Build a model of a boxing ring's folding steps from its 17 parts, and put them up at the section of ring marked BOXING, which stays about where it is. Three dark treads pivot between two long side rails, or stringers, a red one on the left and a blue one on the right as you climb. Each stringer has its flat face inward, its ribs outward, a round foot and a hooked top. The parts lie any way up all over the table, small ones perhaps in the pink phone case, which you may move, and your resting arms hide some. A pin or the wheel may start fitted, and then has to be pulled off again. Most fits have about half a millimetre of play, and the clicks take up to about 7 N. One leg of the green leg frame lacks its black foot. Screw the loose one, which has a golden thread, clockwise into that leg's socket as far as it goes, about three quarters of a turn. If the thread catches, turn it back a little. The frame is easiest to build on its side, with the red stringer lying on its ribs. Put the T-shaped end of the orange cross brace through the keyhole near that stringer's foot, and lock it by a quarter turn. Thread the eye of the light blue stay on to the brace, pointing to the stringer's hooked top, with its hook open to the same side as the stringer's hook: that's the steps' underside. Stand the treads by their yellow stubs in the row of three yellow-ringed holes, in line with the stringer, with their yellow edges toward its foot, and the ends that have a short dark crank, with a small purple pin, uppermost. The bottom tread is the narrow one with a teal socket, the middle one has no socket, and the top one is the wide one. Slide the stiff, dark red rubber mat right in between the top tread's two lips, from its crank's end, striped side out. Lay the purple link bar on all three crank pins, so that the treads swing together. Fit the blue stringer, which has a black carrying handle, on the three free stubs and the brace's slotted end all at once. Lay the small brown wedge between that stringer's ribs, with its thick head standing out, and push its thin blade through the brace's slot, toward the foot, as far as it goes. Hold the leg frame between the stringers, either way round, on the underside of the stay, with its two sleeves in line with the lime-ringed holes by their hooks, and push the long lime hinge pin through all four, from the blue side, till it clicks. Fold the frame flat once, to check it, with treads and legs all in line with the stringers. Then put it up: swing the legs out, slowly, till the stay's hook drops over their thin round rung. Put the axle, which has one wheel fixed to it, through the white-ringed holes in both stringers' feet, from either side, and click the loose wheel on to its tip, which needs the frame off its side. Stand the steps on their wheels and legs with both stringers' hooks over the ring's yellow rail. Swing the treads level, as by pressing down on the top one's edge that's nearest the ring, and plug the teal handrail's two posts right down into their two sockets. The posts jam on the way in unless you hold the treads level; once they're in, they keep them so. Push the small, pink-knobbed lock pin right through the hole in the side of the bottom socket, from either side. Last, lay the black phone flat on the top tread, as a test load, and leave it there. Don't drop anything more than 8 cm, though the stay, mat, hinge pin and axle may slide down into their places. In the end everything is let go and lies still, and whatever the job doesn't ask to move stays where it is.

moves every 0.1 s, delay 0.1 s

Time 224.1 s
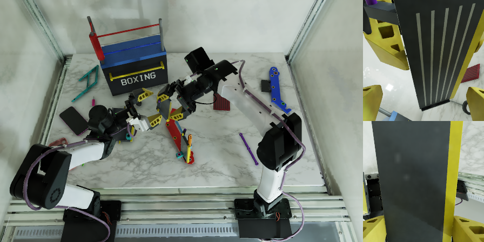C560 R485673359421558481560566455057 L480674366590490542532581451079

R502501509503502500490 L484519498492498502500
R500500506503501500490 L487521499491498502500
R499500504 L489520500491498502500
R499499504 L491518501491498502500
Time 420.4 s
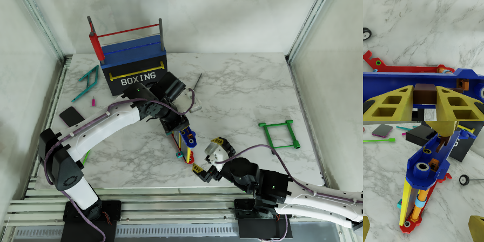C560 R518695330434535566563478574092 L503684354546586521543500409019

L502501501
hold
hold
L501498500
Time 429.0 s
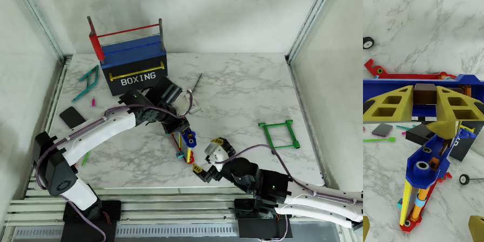C560 R518696330434535566563478574092 L504685355552582526541502409019

L498512498498499502490
L498512498497499502490
L498511498
L499508499
L499506500
L500504500
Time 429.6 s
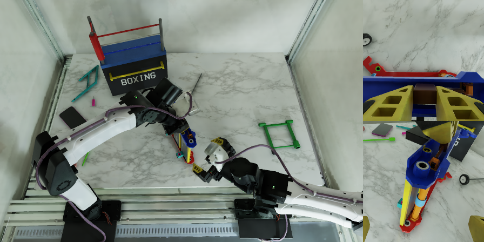C560 R518696330434535566563478574092 L504687354551583525542502409019

L500503501
L500503501
L500503501
L500502501
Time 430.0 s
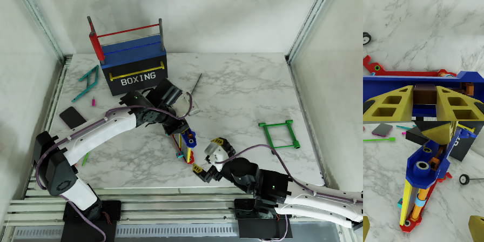C560 R518696330434535566563478574092 L504688354550583524542501409019

L500502501
L500502500
L500502501
L500502501
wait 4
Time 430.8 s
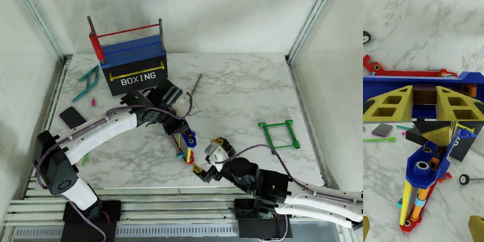C560 R518696330434535566563478574092 L504688355550583524542501409019

L502500499
L502500498
L503500498
L503501497
L504500496
L504501495
L503501495
L503501494
L503500494
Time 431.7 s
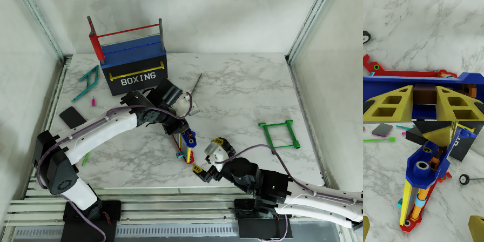C560 R518696330434535566563478574092 L504688355550583524543500410019

L503500494
L502500495
L502500496
L502500496
L502500496
L501500496
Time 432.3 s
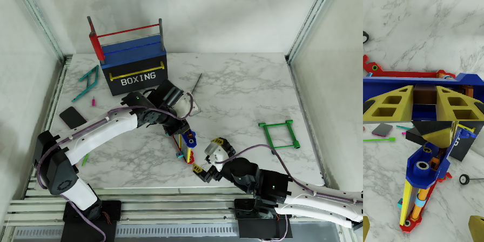C560 R518696330434535566563478574092 L504688354550583524543500410019

L500500498
L499500498
L498500498
L498500498
